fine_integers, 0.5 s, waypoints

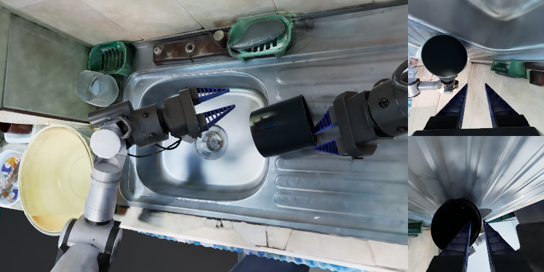R 353 -164 56, -23 65 -72, -97 -21 11, 30. L 442 23 91, 32 -87 -37, 87 43 -24, 43. Camera 306 -202 696, 8 42 -90, 4 -91 -42
35294,-16360,5581,-19924,16839,8978,3018,44190,2276,9085,9540,18529,-9495,4321

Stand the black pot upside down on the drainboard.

39349,-18050,11964,-21635,17443,5737,3044,37130,1615,5519,12383,16294,-8758,4372
